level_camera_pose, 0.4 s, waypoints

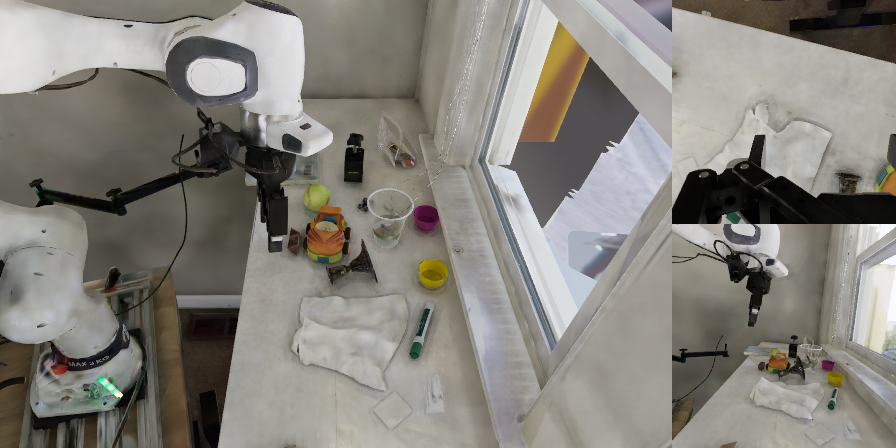R -107 546 514, -8 96 -26, -27 23 94, 88. Camera 742, 0 71 70, 100 0 0
R473637378492596474473523594088

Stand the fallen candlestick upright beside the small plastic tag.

R478638383493598479474518595052
